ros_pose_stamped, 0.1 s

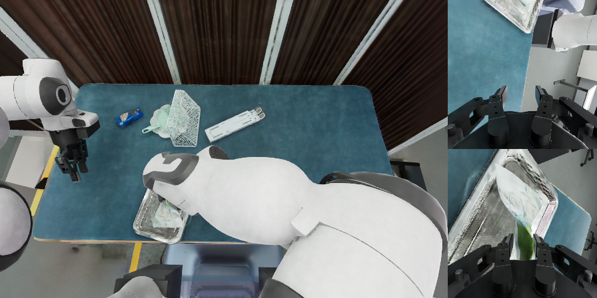R 323 189 55, -20 58 -79, -26 75 61, 32. L 375 444 176, -68 -2 -73, -72 -15 67, 46. Camera 195 -16 843, 37 1 -93, 2 -100 0
right_pose: {position: {x: 0.3230, y: 0.1894, z: 0.0549}, orientation: {x: 0.156, y: -0.933, z: -0.319, w: 0.053}}
right_gripper: {position: 0.0322}
left_pose: {position: {x: 0.3748, y: 0.4440, z: 0.1756}, orientation: {x: 0.710, y: -0.603, z: -0.269, w: 0.245}}
left_gripper: {position: 0.0457}

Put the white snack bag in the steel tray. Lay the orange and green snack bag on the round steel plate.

right_pose: {position: {x: 0.3227, y: 0.1922, z: 0.0556}, orientation: {x: 0.146, y: -0.935, z: -0.320, w: 0.048}}
right_gripper: {position: 0.0319}
left_pose: {position: {x: 0.3753, y: 0.4437, z: 0.1764}, orientation: {x: 0.709, y: -0.601, z: -0.274, w: 0.248}}
left_gripper: {position: 0.0456}
